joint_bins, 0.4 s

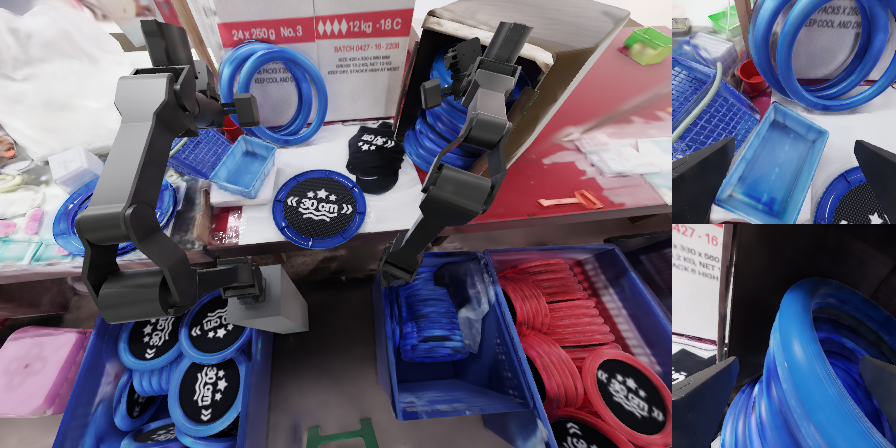R joints -34 88 75 -12 -22 -31, 428 -397 285, 91 -15 -39, -1 -94 33, 86. L joints 0 69 73 -45 -1 -1, 347 191 279, 75 1 -66, 1 -100 0, 86. Camera -151 -10 624, 47 -7 -88, -12 -99 1

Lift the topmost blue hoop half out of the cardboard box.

125 132 130 129 122 124 255 128 128 128 128 128 128 255
